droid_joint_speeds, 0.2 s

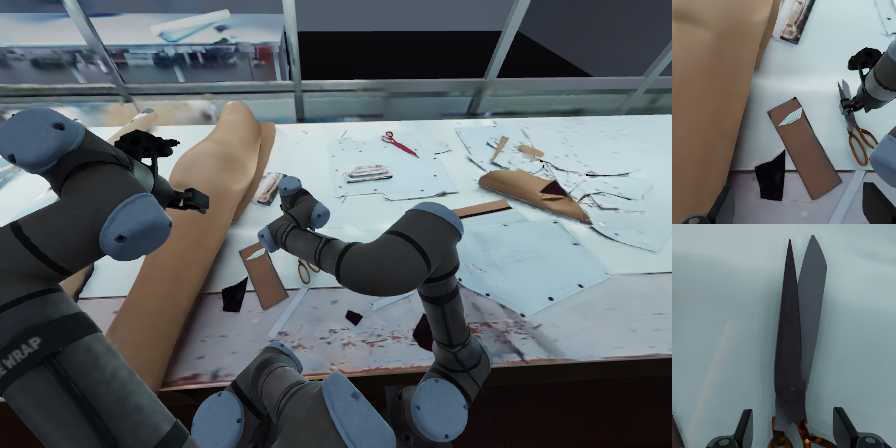R joints -48 -123 -85 -63 90 29, 590 104 79, 0 0 -100, 22 -98 0, 58. L joints -44 -59 -94 -98 70 41, 372 313 515, 46 -1 -89, 1 -100 2, 88. Camera -57 -1 961, 64 -4 -77, -6 -100 1

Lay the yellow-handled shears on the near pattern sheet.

[0.00, -0.10, -0.12, 0.21, 0.00, 0.00, 0.34, 0.00, 0.00, 0.00, 0.00, 0.00, 0.00, 0.00]
